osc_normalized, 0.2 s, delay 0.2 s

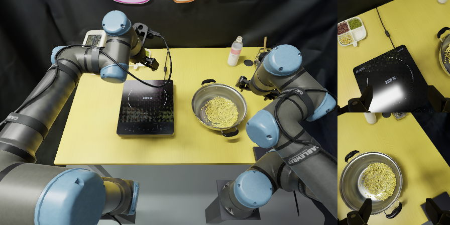R 325 -340 320, 38 -16 -91, -45 -89 -3, 87. L 478 89 324, 39 -15 -91, -44 -89 -4, 87. Camera -159 -32 959, 53 2 -85, 1 -100 -3

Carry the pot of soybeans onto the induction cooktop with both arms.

[-0.047, 0.039, -0.128, 0.030, 0.038, -0.241, 0.31, 0.124, -0.306, -0.138, 0.029, 0.046, -0.240, 0.27]
